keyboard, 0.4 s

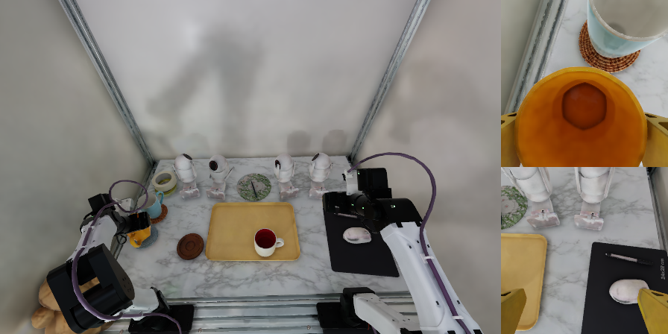R 295 583 400, -1 76 65, 100 -1 2, 93. L -478 732 399, -14 87 47, 95 -1 31, 81. Camera 841, -2 72 69, 100 2 0

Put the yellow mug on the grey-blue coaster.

L> x40
